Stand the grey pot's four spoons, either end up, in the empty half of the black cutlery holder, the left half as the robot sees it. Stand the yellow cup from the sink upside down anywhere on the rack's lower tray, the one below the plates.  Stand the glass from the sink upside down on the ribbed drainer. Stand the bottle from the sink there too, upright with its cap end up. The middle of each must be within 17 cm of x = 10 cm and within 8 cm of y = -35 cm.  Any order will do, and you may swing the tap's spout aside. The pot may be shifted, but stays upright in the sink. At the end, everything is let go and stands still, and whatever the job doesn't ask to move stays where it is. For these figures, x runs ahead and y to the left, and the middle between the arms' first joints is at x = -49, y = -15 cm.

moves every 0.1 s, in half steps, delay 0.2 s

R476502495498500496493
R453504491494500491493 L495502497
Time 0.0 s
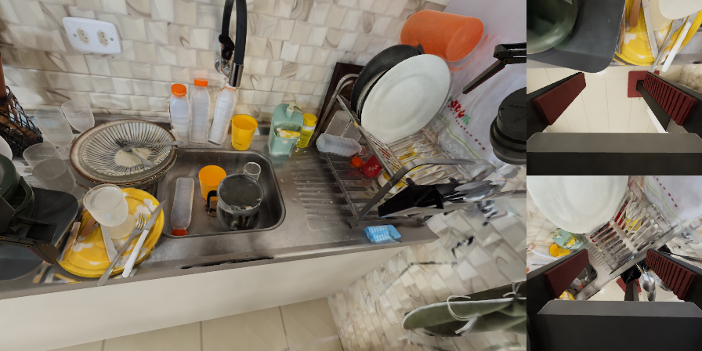C546 R627540362494596528586520453088e599523319 L423613290501600500598499519087e404585246

R420506485490498486485e430490433 L495502497
R396508480486500482489e420486416 L498502496
R377510473484496481482 L498502496
R377510473485496477489 L497502498
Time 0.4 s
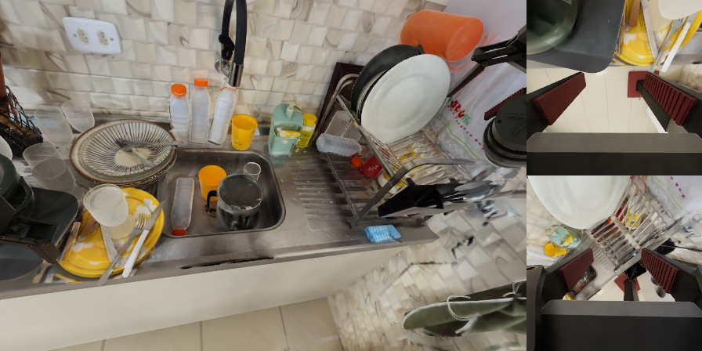C546 R615541360501597523585511449072e592522312 L423613290501600500598499519087e404585246

R377510473485496477482
R378508474483494478489
R387508476485496480484
R397506478487496481492
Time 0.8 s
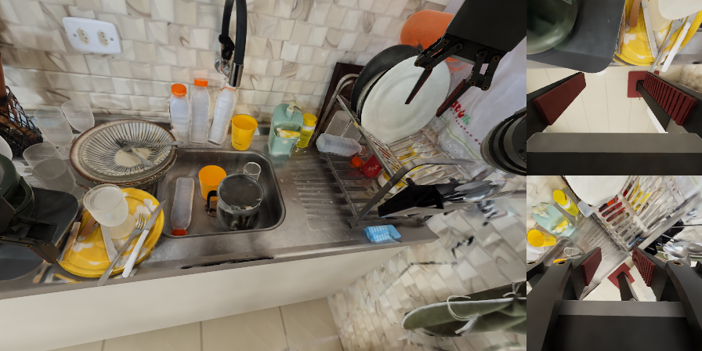C546 R590543356516598512585493448048e582518300 L423613290501600500598499519087e404585246

R424502483489496487490
R449500486491494491500
R476500493496498495500
R495498497
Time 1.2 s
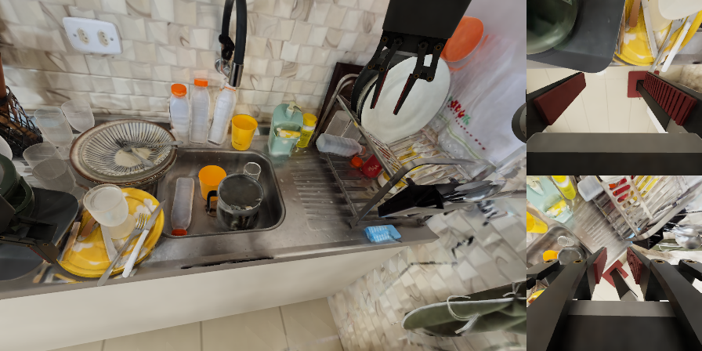C546 R571545352527596505584479449033e582506296 L423613290501600500598499519087e404585246

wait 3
R497502500501498498500e500498500
R482506512504494498500e500496497
R463514525510488500500e501494496
R442522533514482500500e496496492
